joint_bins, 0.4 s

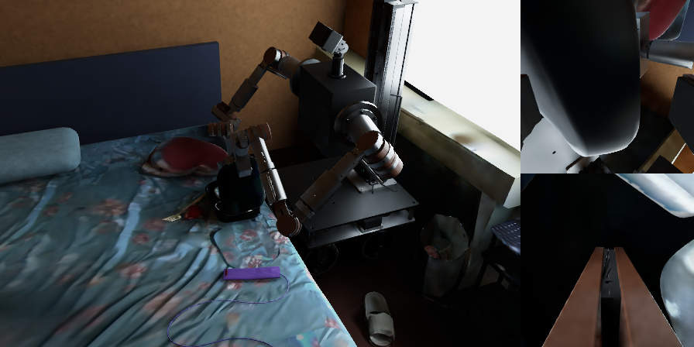R joints -57 77 50 -100 42 107 -40, 330 -121 28, -4 18 -98, 97 22 0, 0. L joints -140 -75 132 -116 -73 92 -85, 381 84 303, -15 -65 -75, -1 -76 65, 72. Camera 821 1538 1290, -28 -78 -56, -94 34 0

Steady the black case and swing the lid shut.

128 128 128 128 128 128 128 0 124 117 136 135 138 125 124 255
